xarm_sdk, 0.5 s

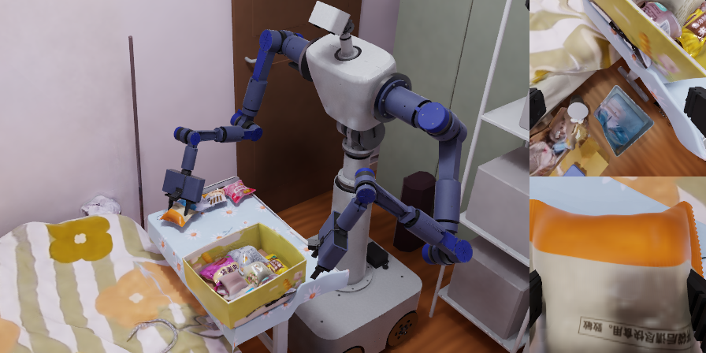R 605 -222 49, 44 23 -87, 48 -88 1, 61. L 471 413 213, 32 -27 -91, -64 -76 0, 82. Camera 1245 1294 1315, -46 -68 -56, -83 56 0
right.set_servo_cartesian([604.9, -222.3, 48.7, 179.5, -29.6, 28.6])
right.set_gripper_position(634)
left.set_servo_cartesian([470.7, 413.2, 213.0, -179.8, -24.8, -40.3])
left.set_gripper_position(847)

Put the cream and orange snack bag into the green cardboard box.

right.set_servo_cartesian([604.6, -196.1, 114.6, 179.5, -29.7, 28.7])
right.set_gripper_position(604)
left.set_servo_cartesian([471.5, 410.5, 213.3, -179.8, -24.8, -40.3])
left.set_gripper_position(850)
